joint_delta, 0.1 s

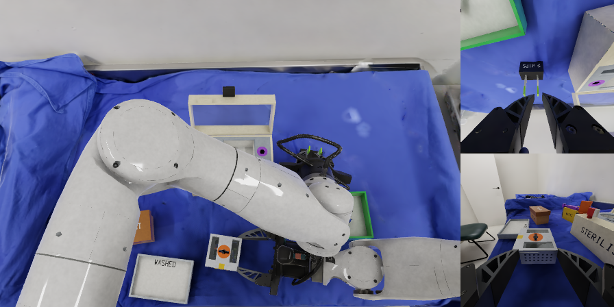R joints -31 -29 -41 -113 33 -30 -7, 191 -5 42, 17 94 -29, 98 -17 0, 60. L joints 1 -101 29 -94 45 23 -72, 400 -167 100, 70 -14 -71, 20 98 0, 24. Camera 115 21 825, 37 0 -93, -1 -100 0

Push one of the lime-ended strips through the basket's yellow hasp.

R502500500497500495503459 L500500500500500500500501
